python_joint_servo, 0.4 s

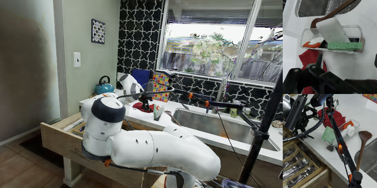R joints 63 76 -100 -134 41 131 -82, 359 404 375, 73 -21 -65, -66 -45 -60, 87. Camera -484 -111 747, 77 57 -28, 62 -78 11
arm.servo_j([1.093, 1.329, -1.740, -2.333, 0.724, 2.286, -1.423])
arm.gripper.move(0.087)

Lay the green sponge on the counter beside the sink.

arm.servo_j([1.081, 1.327, -1.720, -2.342, 0.737, 2.319, -1.419])
